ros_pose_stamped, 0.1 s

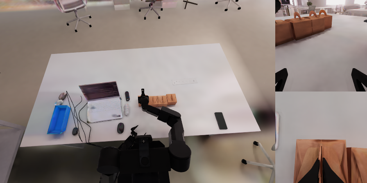R 547 -43 111, 58 1 -82, 2 -100 0, 4. L 240 -4 58, 68 -73 -10, -73 -68 0, 99. Camera 11 21 1311, 45 -1 -89, -6 -100 -2
right_pose: {position: {x: 0.5466, y: -0.0428, z: 0.1112}, orientation: {x: -0.953, y: -0.008, z: -0.303, w: 0.001}}
right_gripper: {position: 0.0040}
left_pose: {position: {x: 0.2404, y: -0.0044, z: 0.0582}, orientation: {x: 0.680, y: -0.297, z: 0.615, w: 0.266}}
left_gripper: {position: 0.0989}

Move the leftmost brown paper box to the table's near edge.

right_pose: {position: {x: 0.5443, y: -0.0396, z: 0.1240}, orientation: {x: -0.953, y: -0.007, z: -0.304, w: 0.000}}
right_gripper: {position: 0.0000}
left_pose: {position: {x: 0.2405, y: -0.0043, z: 0.0583}, orientation: {x: 0.680, y: -0.296, z: 0.615, w: 0.266}}
